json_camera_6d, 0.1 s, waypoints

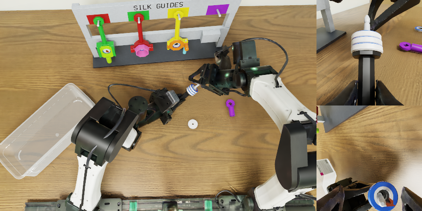R 131 -78 860, -66 -1 75, 71 33 62, 57. L 76 -23 902, 84 -41 35, 51 82 -26, 15. Camera 904, 0 -32 -95
{"right": {"position": [0.131, -0.078, 0.860], "rotation": [0.250, -0.945, 0.209, 0.710, 0.326, 0.624], "gripper": 0.057}, "left": {"position": [0.076, -0.023, 0.902], "rotation": [0.180, -0.395, -0.901, 0.506, 0.823, -0.260], "gripper": 0.015}}

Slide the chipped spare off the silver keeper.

{"right": {"position": [0.130, -0.063, 0.874], "rotation": [0.263, -0.932, 0.249, 0.710, 0.361, 0.605], "gripper": 0.058}, "left": {"position": [0.076, -0.024, 0.901], "rotation": [0.180, -0.398, -0.900, 0.507, 0.821, -0.262], "gripper": 0.000}}
